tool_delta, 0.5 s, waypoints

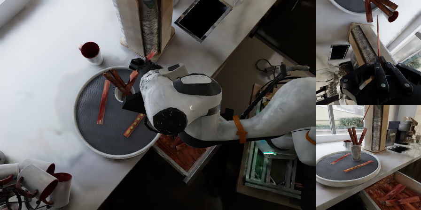R -34 707 320, -17 69 71, -90 -40 18, 5. Camera 1131, 0 97 24, 100 0 0

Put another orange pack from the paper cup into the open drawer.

R641453502500528439495
